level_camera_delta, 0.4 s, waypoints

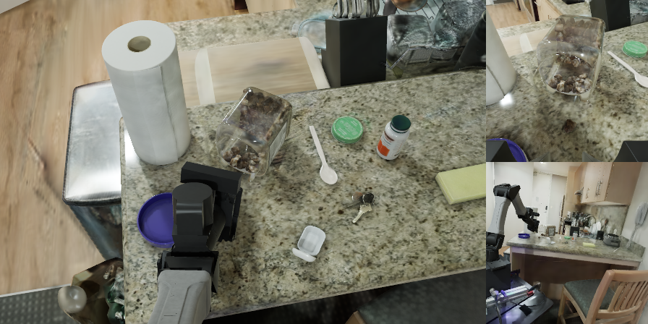R -38 745 389, 22 49 84, 97 0 -25, 38. Camera 817, 0 83 56, 100 -1 0

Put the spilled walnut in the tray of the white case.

R518540553499487500501
